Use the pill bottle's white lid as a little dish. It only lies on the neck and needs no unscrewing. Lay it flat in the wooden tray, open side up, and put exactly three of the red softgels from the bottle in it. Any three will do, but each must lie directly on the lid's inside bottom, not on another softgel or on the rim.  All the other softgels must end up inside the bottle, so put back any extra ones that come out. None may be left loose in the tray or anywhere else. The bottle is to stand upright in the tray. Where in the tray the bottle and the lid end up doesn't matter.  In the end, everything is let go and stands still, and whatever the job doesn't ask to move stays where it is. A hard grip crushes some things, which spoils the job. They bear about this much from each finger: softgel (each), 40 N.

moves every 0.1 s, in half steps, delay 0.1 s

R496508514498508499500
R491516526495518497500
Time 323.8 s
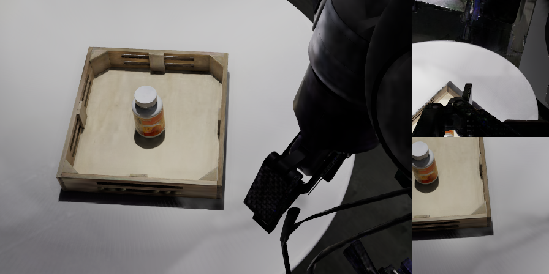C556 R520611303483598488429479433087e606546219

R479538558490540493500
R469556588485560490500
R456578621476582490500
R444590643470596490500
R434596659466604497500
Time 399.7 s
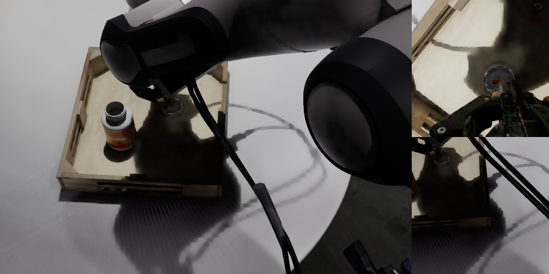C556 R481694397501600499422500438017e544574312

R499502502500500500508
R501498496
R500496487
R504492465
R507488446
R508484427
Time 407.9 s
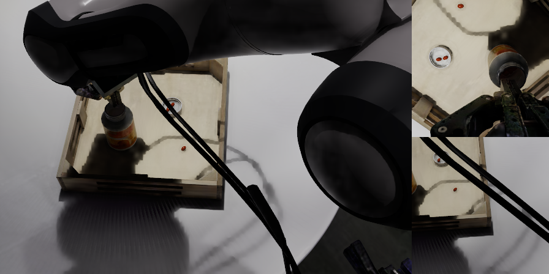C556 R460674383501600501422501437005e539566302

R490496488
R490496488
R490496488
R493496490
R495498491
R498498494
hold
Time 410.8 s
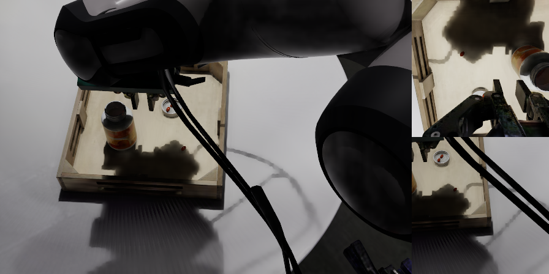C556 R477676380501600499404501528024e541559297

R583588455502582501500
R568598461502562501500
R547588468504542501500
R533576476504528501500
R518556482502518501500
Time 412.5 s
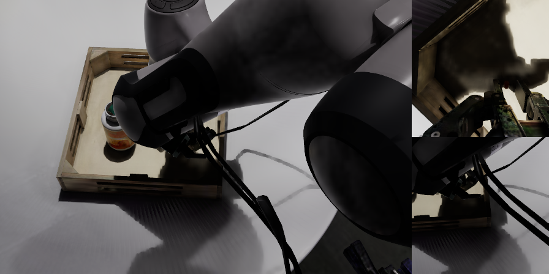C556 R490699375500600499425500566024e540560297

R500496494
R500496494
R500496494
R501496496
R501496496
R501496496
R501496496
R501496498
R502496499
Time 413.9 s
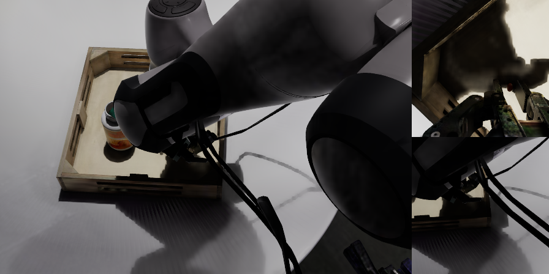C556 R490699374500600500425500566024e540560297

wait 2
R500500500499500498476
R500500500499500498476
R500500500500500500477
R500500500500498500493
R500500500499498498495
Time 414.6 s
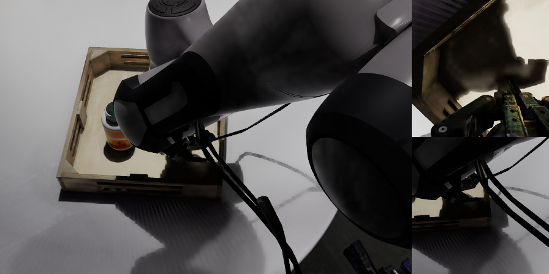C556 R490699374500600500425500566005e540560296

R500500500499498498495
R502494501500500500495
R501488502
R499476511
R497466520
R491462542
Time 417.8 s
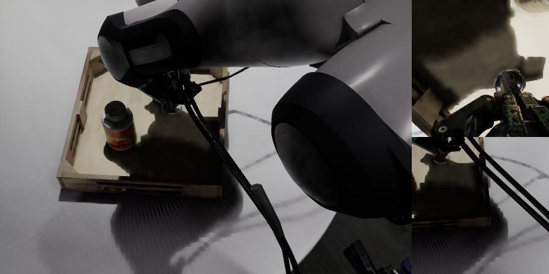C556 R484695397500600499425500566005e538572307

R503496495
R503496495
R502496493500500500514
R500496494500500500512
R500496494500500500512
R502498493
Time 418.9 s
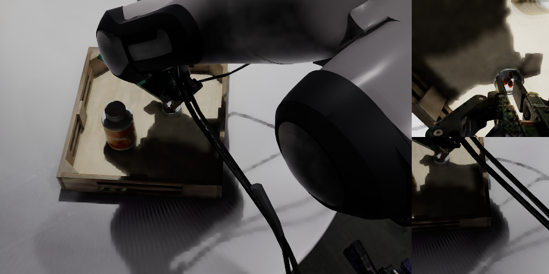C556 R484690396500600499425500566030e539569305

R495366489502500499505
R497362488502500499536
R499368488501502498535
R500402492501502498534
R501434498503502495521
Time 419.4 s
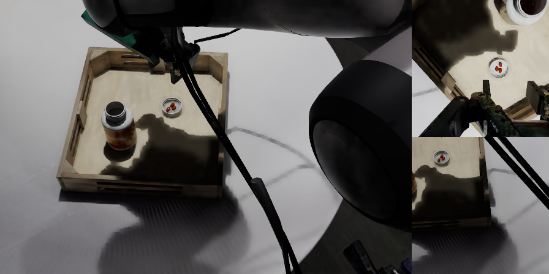C556 R482663393498600498424500565066e542560298

R504472505503502495508
R503496510503504495500
R504508513503504495500
R504510515505504494500
R503508516505504494500
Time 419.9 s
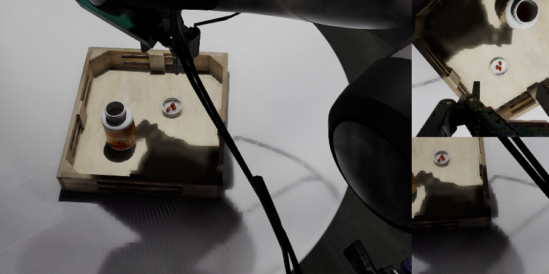C556 R482660392498600498424500565070e544557296

R503508516505504494500
R502508514505504494500
R502508514503502495500
R498508513
R495506512
R495502512
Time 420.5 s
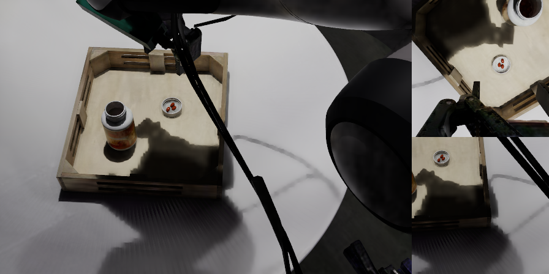C556 R483661393501600499425501566070e543558297

R495498510
R495496506
R499498502
hold
hold
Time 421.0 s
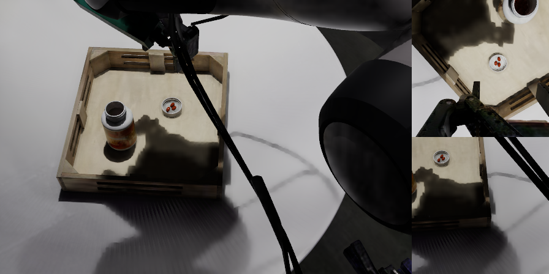C556 R482661395500600500425501566070e543559297

hold
hold
hold
hold
hold
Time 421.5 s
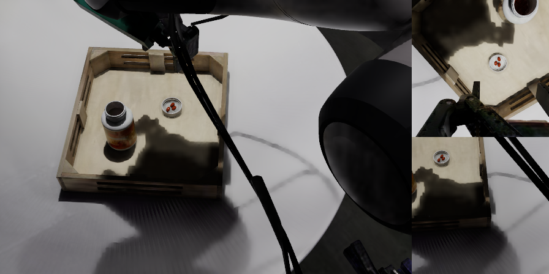C556 R482661395501600500425501566070e543559297

hold
hold
hold
hold
hold
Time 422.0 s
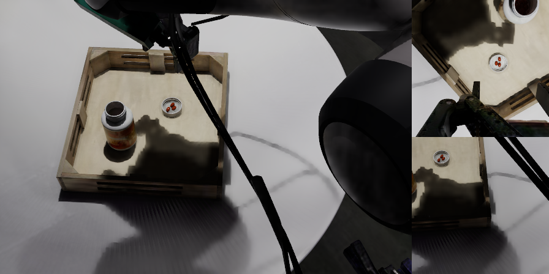C556 R482661394501600499425501566070e543559297

hold
hold
hold
hold
hold
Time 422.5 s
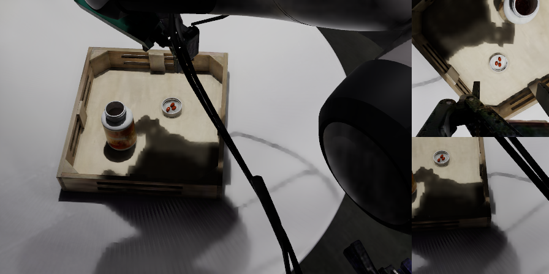C556 R482661394501600499425501566070e543559297

done
